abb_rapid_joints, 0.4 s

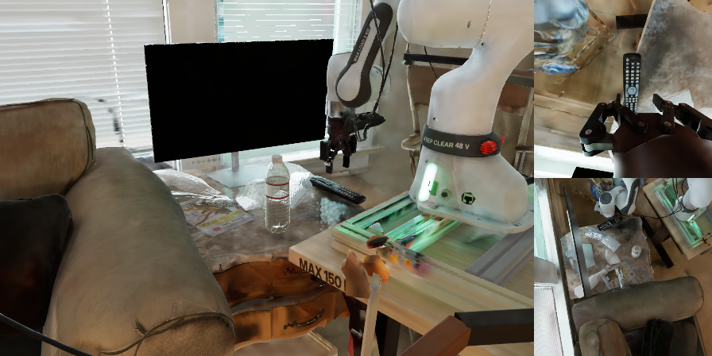R joints -51 45 16 -124 -48 163 11, 449 -237 324, -1 -1 -100, 4 100 -1, 75. Camera -329 780 781, 68 -63 -36, -68 -73 0
MoveAbsJ [-50.8,44.7,16.4,-124.4,-47.6,162.8,10.7], vmax, fine, tool0;
g_MoveTo 74.7;

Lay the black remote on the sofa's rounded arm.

MoveAbsJ [-45.9,54.8,10.9,-117.2,-50.4,167.5,13.8], vmax, fine, tool0;
